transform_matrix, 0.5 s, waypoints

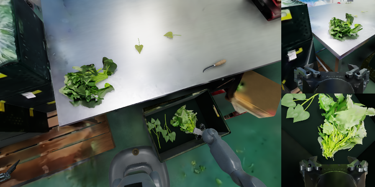R 237 -564 -333, 13 -17 -98, 83 -53 20, 91. L 303 571 161, 70 -38 -61, -50 -87 -3, 101. Camera 300 -48 899, 27 -7 -96, -17 -99 2
right matrix: 0.549 0.827 0.126 0.237 0.833 -0.527 -0.169 -0.564 -0.073 0.197 -0.978 -0.333; gripper: 0.091
left matrix: 0.515 -0.497 0.699 0.303 -0.319 -0.867 -0.381 0.571 0.796 -0.027 -0.605 0.161; gripper: 0.101

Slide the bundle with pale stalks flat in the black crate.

right matrix: 0.557 0.827 0.078 0.246 0.822 -0.536 -0.195 -0.583 -0.119 0.172 -0.978 -0.456; gripper: 0.090
